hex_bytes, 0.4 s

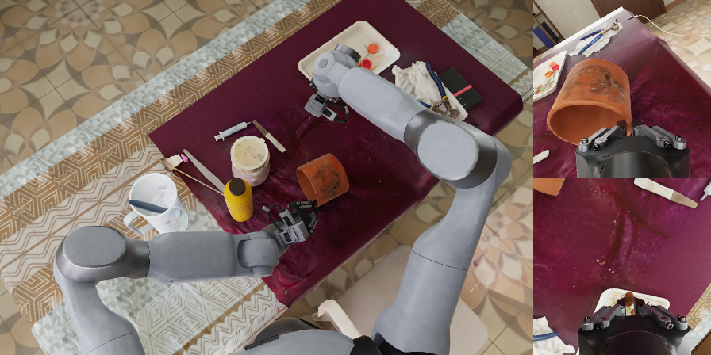R 159 1050 667, 3 90 43, -87 -19 46, 13. L 145 1131 371, 57 57 59, 44 40 -81, 8. Camera 1158, 0 93 37, 100 0 0

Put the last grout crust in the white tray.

5B2933C2679567C5F8EF3800800800800800800FFF
